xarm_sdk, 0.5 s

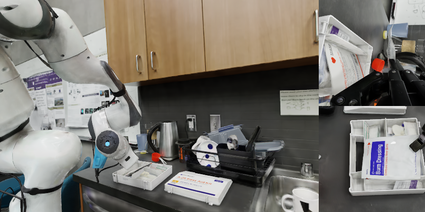R 418 99 141, 74 57 -37, 34 16 93, 3. Camera -178 -549 382, 81 59 -3, 59 -81 -6
arm.set_servo_cartesian([417.5, 99.2, 141.5, 111.7, -4.1, 125.8])
arm.set_gripper_position(33)

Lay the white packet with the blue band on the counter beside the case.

arm.set_servo_cartesian([422.0, 110.8, 141.1, 111.8, -3.8, 125.8])
arm.set_gripper_position(0)
